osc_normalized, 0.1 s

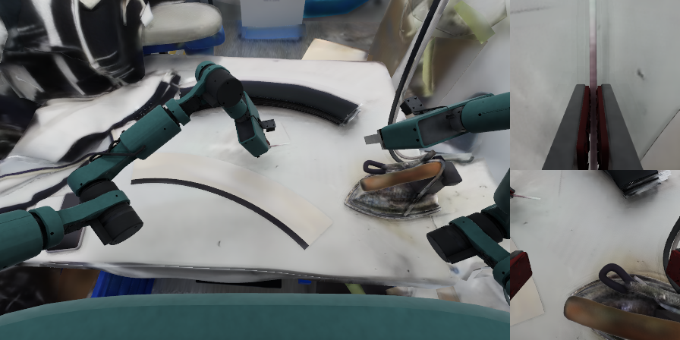R 499 -274 215, 53 22 -82, 37 -93 -1, 86. L 596 -22 55, 9 -42 -90, -98 -19 -1, 3. Base. Head 0 58. Camera 162 0 607, 53 2 -85, 0 -100 -2

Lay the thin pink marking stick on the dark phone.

[0.000, 0.000, 0.000, 0.000, 0.000, 0.000, -1.00, 0.000, 0.000, 0.000, 0.000, 0.000, 0.000, 1.00, 0.000, 0.000, 0.000, 0.000, 0.000]
